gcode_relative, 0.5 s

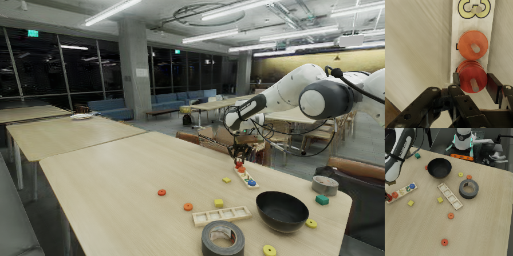R 684 -298 48, 1 -1 -100, 60 80 0, 36. Camera 189 554 508, 69 -68 -26, -71 -71 -1

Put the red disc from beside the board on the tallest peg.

G91 G1 X1.6 Y-0.3 Z0.5 A0.1 B-0.1 C0.2 S20.3
